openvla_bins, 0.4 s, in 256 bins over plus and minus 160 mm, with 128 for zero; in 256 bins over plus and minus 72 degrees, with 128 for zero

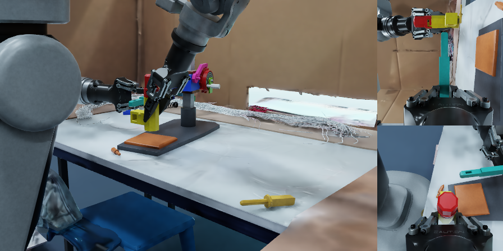R -78 -19 816, -43 77 46, 55 -18 82, 30. L -83 -69 980, 90 11 -42, -2 97 23, 20. Camera 272, 1 -97 -24

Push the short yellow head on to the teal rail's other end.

108 115 151 128 117 126 0 128 128 128 128 128 128 0
